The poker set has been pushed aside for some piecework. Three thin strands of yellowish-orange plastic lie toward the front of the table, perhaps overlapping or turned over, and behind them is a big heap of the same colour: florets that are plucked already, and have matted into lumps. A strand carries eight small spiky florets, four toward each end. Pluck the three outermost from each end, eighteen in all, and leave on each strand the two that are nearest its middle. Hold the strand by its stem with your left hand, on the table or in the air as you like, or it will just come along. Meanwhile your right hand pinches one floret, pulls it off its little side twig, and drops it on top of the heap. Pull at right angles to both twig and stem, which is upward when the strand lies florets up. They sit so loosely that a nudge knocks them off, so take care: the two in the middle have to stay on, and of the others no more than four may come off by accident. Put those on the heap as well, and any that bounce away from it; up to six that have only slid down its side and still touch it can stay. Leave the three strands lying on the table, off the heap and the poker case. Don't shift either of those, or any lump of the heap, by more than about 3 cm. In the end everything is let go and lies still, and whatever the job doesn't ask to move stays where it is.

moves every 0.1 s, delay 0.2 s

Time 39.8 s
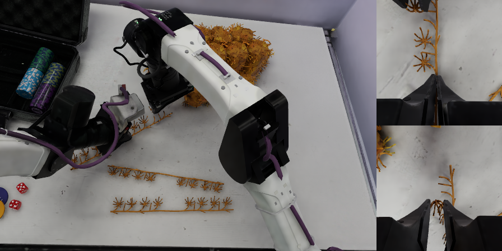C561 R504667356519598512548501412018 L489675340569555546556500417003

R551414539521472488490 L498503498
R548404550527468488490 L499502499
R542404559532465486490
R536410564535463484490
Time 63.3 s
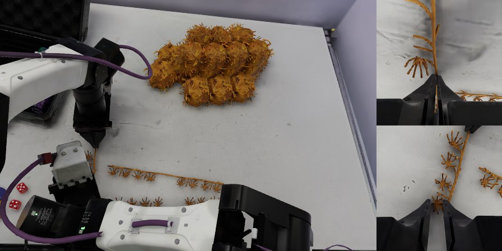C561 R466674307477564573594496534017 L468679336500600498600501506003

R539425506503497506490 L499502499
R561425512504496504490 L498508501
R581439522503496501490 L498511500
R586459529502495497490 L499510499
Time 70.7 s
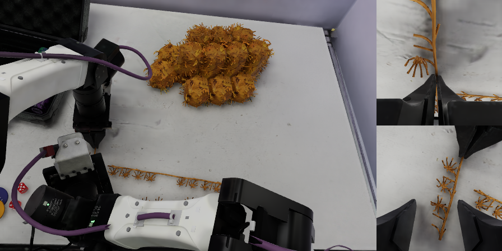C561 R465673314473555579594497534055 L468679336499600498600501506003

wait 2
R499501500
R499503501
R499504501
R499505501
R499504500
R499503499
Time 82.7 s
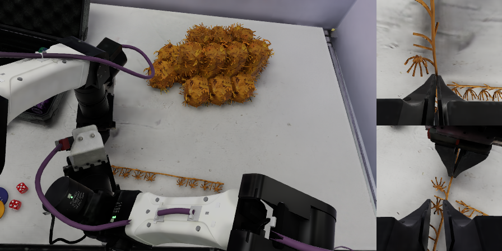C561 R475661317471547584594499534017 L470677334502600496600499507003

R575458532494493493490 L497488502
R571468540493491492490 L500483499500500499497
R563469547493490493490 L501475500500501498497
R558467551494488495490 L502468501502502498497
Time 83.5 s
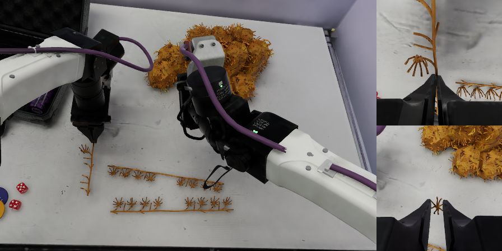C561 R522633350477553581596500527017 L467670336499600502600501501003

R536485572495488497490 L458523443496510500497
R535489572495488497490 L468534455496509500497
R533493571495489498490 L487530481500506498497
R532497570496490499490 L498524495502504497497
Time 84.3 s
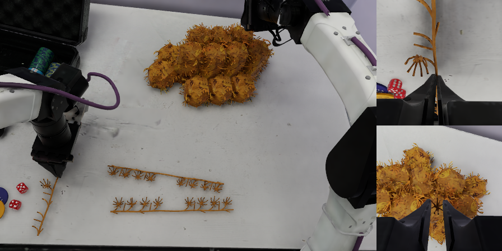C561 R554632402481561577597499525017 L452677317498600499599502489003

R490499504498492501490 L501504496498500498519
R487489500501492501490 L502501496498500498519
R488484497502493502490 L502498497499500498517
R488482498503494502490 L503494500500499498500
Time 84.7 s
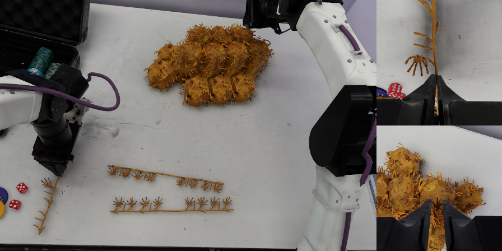C561 R556639407480566573596499527017 L452678317498600499599502488012

R488482498503494502490 L503491499
R489482499503494502490 L503489498
R490484499503495502490 L502484497
R493488499503496501490 L502480497499499498500
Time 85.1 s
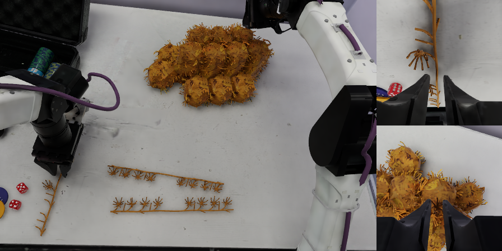C561 R555638407478566572596500529017 L452678317498600499599502488021

R495493498 L504475498500501497500
R498495498 L505472498500503496500
R499495498 L513466501504510491500
R500496498 L521460505508517486500
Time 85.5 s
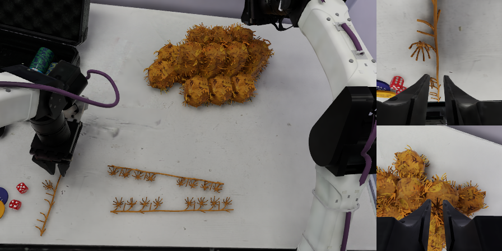C561 R554636407475564572595500532017 L452673317498600499599502487021

R500496498 L541460507515528479500
R500496498 L560462507519537473500
R500494500 L577472505521545470500
R499493501 L587482503522550468500
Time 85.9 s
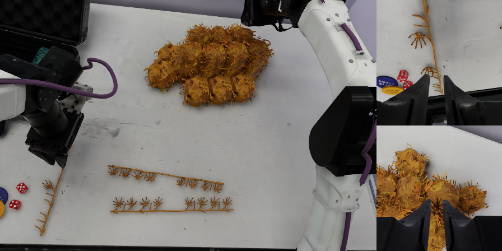C561 R554637406475565572595501533017 L456663319510599510595494469021

R499495502 L589491500522551468505
R499497501 L589493499523552467505
L590490500525552465505
L592487501527553464500
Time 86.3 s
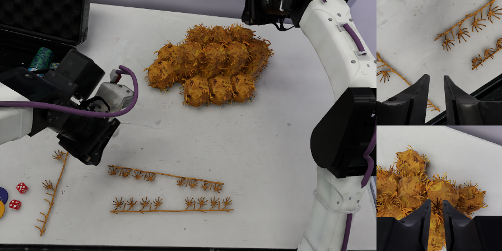C561 R554635406475564573595500533017 L475660319536592516572483433023

L589492500526552465500
L585501497524551467500
L569515494518544472500
L555523491514538476500
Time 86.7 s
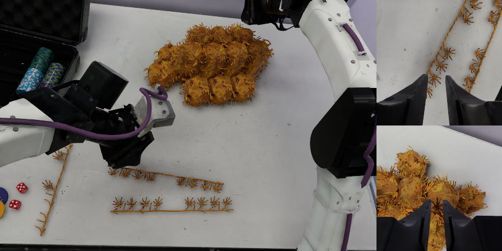C561 R553635407475564573594500533017 L500660321568573509525489404026

R501500500499501500540 L537522490509528481500
R501500501499501500540 L526518488506521485500
R501500500499501500534 L518507487503515488500
L515500488502511490500
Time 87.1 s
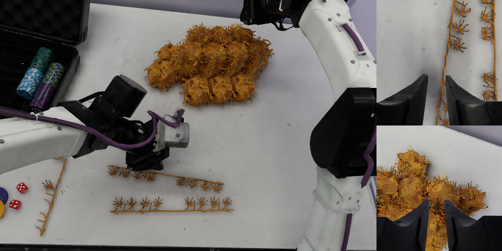C561 R553635407475564573594500533053 L509670321577563497498497400026

L513497488500509491500
L511498488499507492500
L510499487497507493500
R500502500 L509500487497506494500
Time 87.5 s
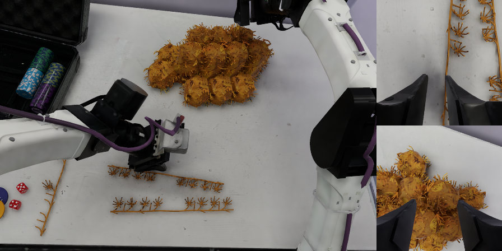C561 R553634406475564573594500533055 L511670321580560496494501400026

R500504500 L508499488497506495500
R500505500 L506499490498504496500
R500504501 L505499493498503498500
R500504501 L502500496
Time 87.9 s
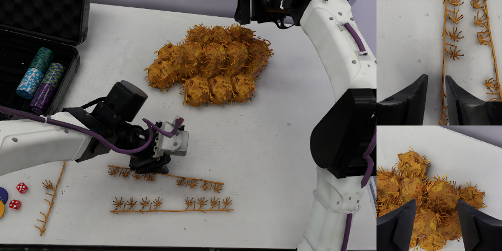C561 R553633406475564573594500533055 L513670319582557491490499401026

R500504501
R500505501
R500505501 L500499502
R500505501 L500499502
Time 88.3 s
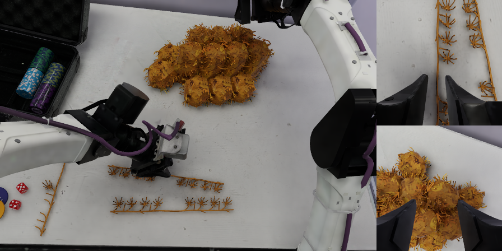C561 R553633406475563573595500533055 L513670317583555489488498401026

R500505501
R500505501
R500505501
R500504501
R500502501
hold
L500499502
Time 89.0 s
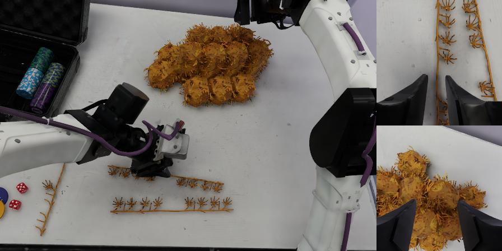C561 R553635407475564572595501533055 L513670317582555489488498401026

hold
hold
hold
L502502500
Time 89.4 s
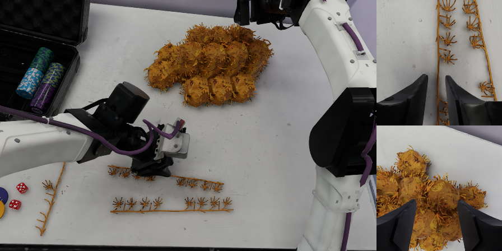C561 R553635407475564572595501533055 L513669318582556489488498401026

L505502500
L507501500502500499500
L508500501
L506504502
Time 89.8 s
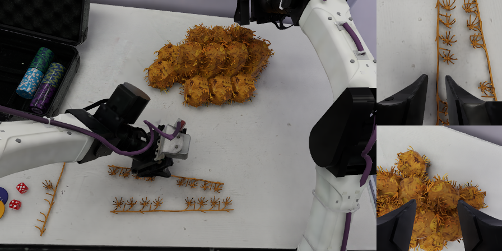C561 R553635407475564572595501533055 L514670317582556489488498401026

L504510503
L503513503
L502515501
L501514499
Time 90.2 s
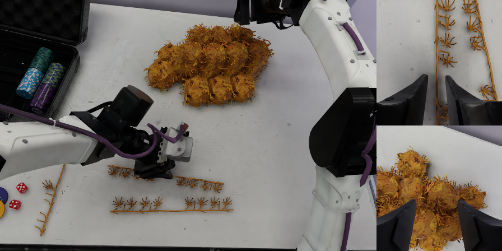C561 R553635407475564573595501533055 L515672318582556489487499401026

L499514498500499499500
L498513496
L498513496
L497510495
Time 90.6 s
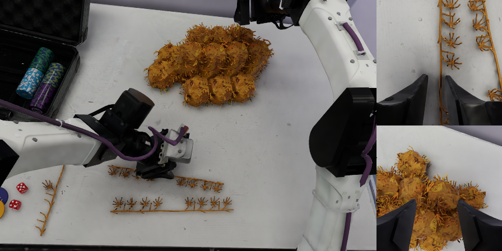C561 R553634407475564573595501533055 L516675318582556490488500401026

L497508496
L497506495
L498506496
L497506496
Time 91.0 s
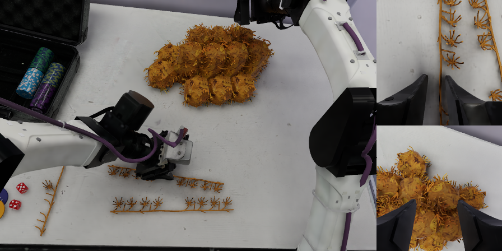C561 R553634407475564573595501533055 L516676318582556490488500401026

L497506495
L498505496
L499502498
L499502498
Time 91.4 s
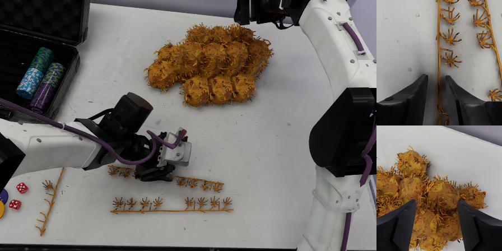C561 R553634407475564573595501533055 L515677318583555490488500401026

L499502498
L499502498
L499502498
L499502498
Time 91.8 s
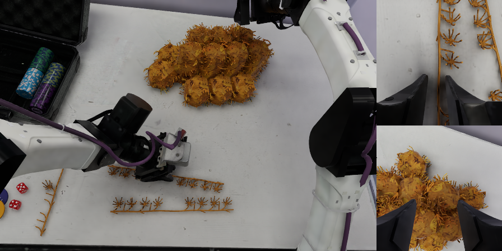C561 R553634407475564573595501533055 L515677318583555491489500401026

L499502498
L499502498
L499502498
L499502498
L499501498499500502474
L499501498499500502474
L498501499499500502482
L497500501
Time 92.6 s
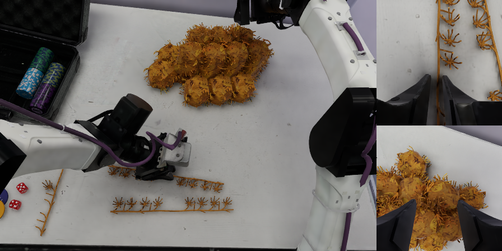C561 R553634407475564573595500533055 L516677317583555490488500401003

L497500501
L497501501
L498494503
L499487504500499501497
L499483503
L499478503
